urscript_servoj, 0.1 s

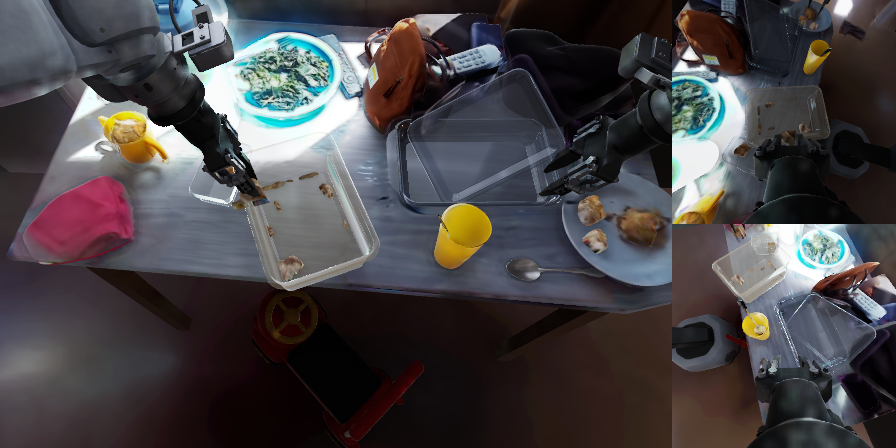R joints 43 48 -92 51 44 -13 -75, 631 -348 153, 12 29 -95, 96 -26 4, 42. L joints -58 -75 123 -67 -92 25 52, 588 88 151, -2 -32 -95, -94 -33 13, 33. Camera 259 -68 697, 45 5 -89, 9 -100 -1
servoj([0.7511, 0.8302, -1.6033, 0.8881, 0.7620, -0.2269, -1.3088]) # right
rq_move(137) # right
servoj([-1.0208, -1.3004, 2.1419, -1.1710, -1.6135, 0.4391, 0.9043]) # left
rq_move(162) # left

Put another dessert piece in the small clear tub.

servoj([0.7602, 0.8741, -1.6005, 0.8842, 0.7561, -0.2310, -1.3266]) # right
rq_move(136) # right
servoj([-1.0056, -1.2877, 2.1576, -1.1172, -1.5869, 0.4042, 0.9396]) # left
rq_move(171) # left
